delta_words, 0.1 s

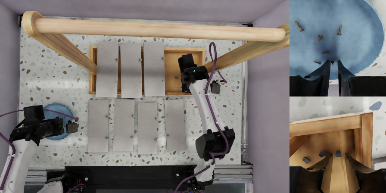R 266 877 58, 47 88 -9, -14 -2 -99, 22. L -399 881 -136, 0 100 -3, 14 -3 -99, 15. Camera 900, 5 100 1, 100 -5 0

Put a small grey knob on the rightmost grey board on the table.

R tipaway 0 open 1 L right 2 down 4 away 3 tipaway 1 close 1
